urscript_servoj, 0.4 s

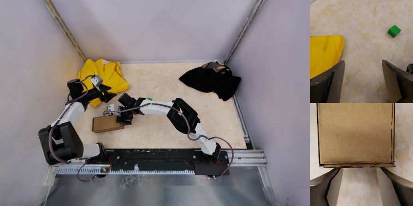R joints 61 132 100 -21 -25 -30, 223 208 35, -11 69 -71, 99 15 -1, 55. L joints 17 78 45 0 62 29, 357 261 174, 62 -74 -27, -76 -65 2, 60. Camera -111 -19 855, 49 3 -87, 0 -100 -3
servoj([1.0712, 2.3049, 1.7524, -0.3603, -0.4295, -0.5182]) # right
rq_move(98) # right
servoj([0.2913, 1.3653, 0.7907, -0.0073, 1.0813, 0.5136]) # left
rq_move(87) # left

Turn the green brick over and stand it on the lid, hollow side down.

servoj([1.0332, 2.1907, 1.6553, -0.3969, -0.4493, -0.5505]) # right
rq_move(85) # left
